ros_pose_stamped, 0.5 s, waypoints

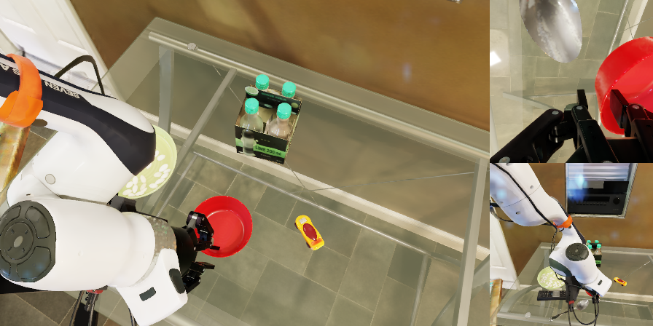R 581 -74 43, 37 10 -92, 33 91 24, 30. Camera 639 -186 633, 3 45 -89, 100 -7 0
pose: {position: {x: 0.5806, y: -0.0743, z: 0.0428}, orientation: {x: 0.187, y: 0.962, z: 0.088, w: 0.177}}
gripper: {position: 0.0298}

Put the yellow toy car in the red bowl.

pose: {position: {x: 0.5823, y: -0.0732, z: 0.0602}, orientation: {x: 0.187, y: 0.962, z: 0.091, w: 0.179}}
